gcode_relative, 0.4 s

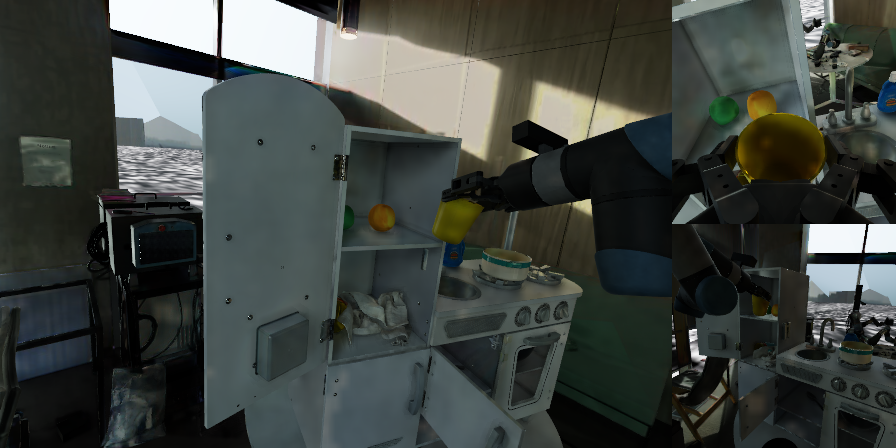R 479 -40 711, 91 -19 -36, -28 -93 -22, 75. Camera 143 510 780, 78 -59 -21, -59 -80 8

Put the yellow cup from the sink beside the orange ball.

G91 G1 X106.9 Y47.4 Z-5.1 A-7.3 B7.0 C5.2 S62.5
